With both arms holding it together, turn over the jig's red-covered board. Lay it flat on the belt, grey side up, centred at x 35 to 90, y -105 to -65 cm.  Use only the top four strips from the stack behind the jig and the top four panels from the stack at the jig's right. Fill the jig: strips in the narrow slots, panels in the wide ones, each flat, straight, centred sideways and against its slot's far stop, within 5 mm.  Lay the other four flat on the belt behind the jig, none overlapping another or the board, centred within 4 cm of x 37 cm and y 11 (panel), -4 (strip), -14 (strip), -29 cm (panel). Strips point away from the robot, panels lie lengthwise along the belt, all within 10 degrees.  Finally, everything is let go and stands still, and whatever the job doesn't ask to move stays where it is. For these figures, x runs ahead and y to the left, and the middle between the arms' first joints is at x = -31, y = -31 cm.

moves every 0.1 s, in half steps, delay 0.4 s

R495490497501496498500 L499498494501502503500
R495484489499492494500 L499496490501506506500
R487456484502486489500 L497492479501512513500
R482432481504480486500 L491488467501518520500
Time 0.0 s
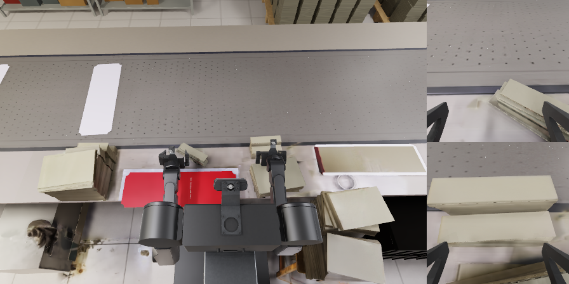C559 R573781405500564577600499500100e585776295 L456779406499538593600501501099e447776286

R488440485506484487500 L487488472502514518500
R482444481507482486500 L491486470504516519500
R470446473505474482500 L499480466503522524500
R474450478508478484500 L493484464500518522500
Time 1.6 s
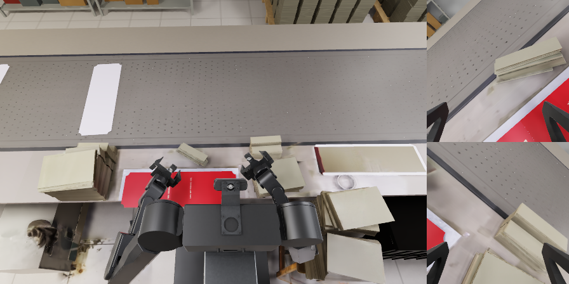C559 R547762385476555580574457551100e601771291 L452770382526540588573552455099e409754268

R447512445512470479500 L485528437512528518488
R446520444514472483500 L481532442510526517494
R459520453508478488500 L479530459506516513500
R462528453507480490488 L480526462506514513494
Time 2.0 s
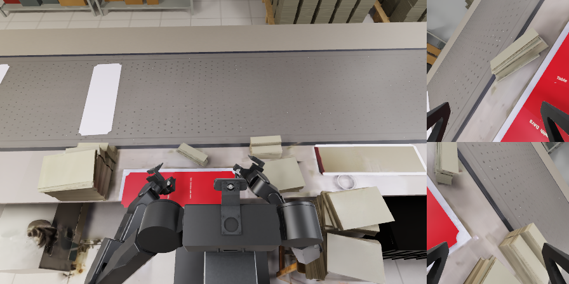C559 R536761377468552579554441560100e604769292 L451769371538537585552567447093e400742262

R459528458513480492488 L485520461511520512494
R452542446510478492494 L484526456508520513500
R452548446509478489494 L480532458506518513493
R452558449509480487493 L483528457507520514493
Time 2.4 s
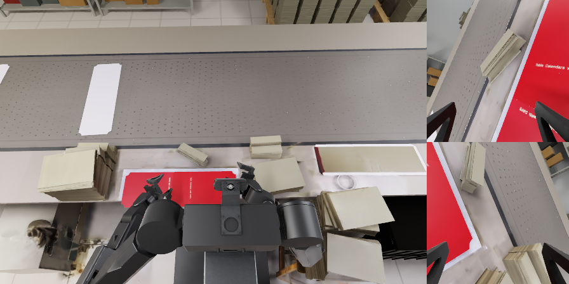C559 R525763369459547578538431562097e605769290 L450773361549533581537576447082e397734255

R451560448509480487500 L481528456507520514500
R450562445508478488493 L481528456507518512494
R449560447508478488493 L483530457508518513494
R452562446509478487500 L485530458508518513500
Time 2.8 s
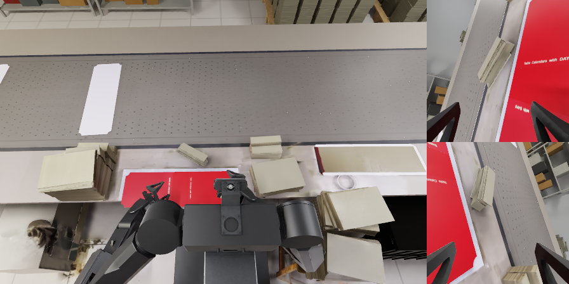C559 R516764362450539577529423557084e605769288 L449776355557530577525582449074e396730252

R454558450508480488492 L487526465503514509500
R461554454505484489492 L490522472500510507500
R468546462505486489500 L493516478500508507500
R471538468506488492500 L493512481499508504500
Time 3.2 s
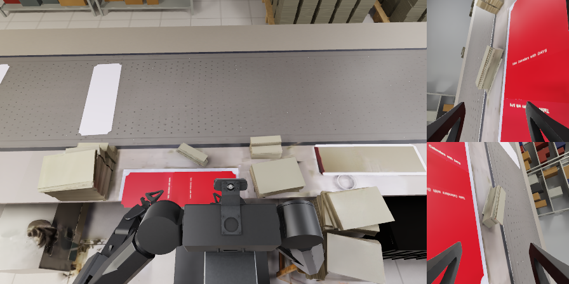C559 R504771353440532573517416551072e603770287 L447780346566528570510589456064e395726249

R478528478503492495500 L497510483499508504500
R481526482502494494500 L496510488498504503500
R484522484503494495500 L499508490
R484520484503494495500 L498506492
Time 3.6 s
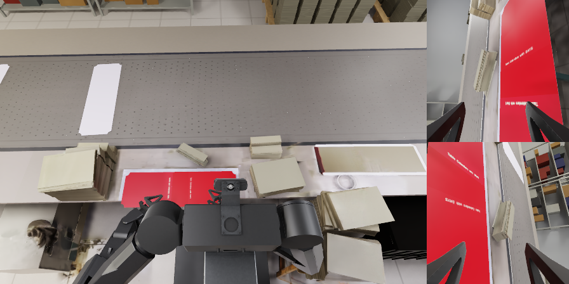C559 R497777346434530568508412547063e602770288 L445782342569528567504591458064e395725248

R487520487503494495500 L499506490499504502500
R486518488503494495500 L499506490
R485518490503496495500 L499508490
R489514495 L500506493
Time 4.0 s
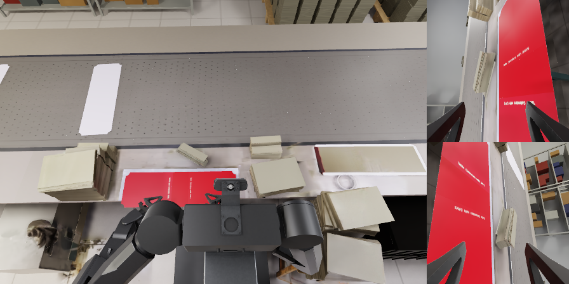C559 R494779343431529566505411545063e601771288 L445783341569529566502591458064e395724248

R492512497 L499502497
R495512497
R495512497
R495512497
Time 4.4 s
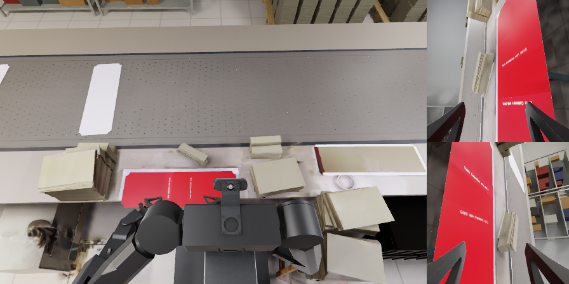C559 R492781341429529565503410544063e601771288 L445783340570529565501591458064e395724248

R497510498
R497510498
R497510498
R497510498
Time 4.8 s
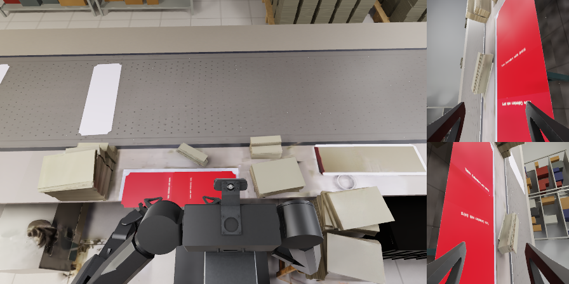C559 R491782340429529565503410543063e600771288 L445783340570530565501591458064e394724248

R498508499
hold
hold
hold
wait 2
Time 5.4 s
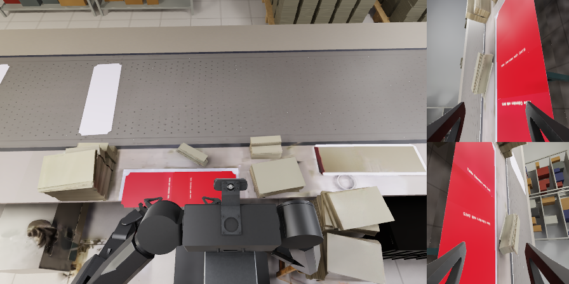C559 R491782340429529564502410543063e600771288 L445783340570530565501591458064e394724248

R494508501507498500496 L501510498504500501494
R493520500513498499500 L501520498512500501494
R485548497520498499491 L500544500523496498491
R480568494528496497494 L502560504531492497494
R478592490529496493490 L502578501532488495490
R480598491531498494494 L498582499531490497494
R486598496526498493493 L496586507527490496493
